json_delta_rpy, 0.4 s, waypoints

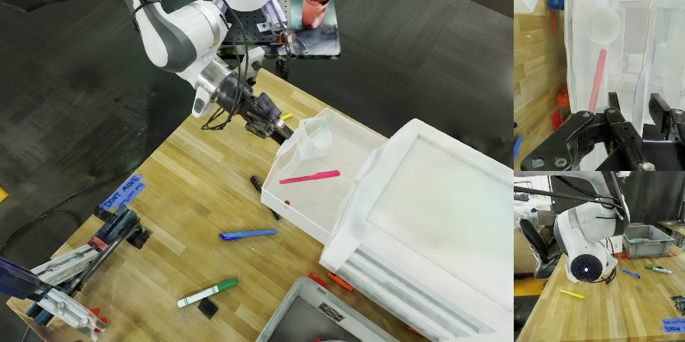R 607 97 202, 59 78 -22, 13 18 97, 30. Camera 1053 33 906, -46 1 -89, 0 100 1

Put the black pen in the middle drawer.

{"arm": {"position": {"x": 4.9, "y": 4.2, "z": 2.8}, "rotation": {"roll": 1.1, "pitch": -0.2, "yaw": -0.1}, "grip": 0.43}}
